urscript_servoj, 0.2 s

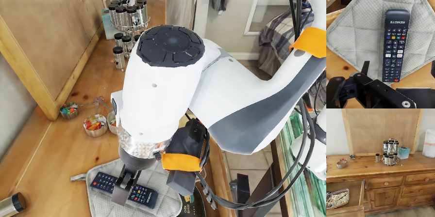R joints 10 11 23 -128 -24 147 55, 510 303 101, 25 -1 -97, 5 100 0, 88. Camera 382 513 536, 18 -70 -69, -97 -25 0
servoj([0.1752, 0.1853, 0.3943, -2.2269, -0.4266, 2.5616, 0.9676])
rq_move(0)

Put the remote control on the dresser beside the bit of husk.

servoj([0.1830, 0.2061, 0.3841, -2.2195, -0.4548, 2.5673, 0.9948])
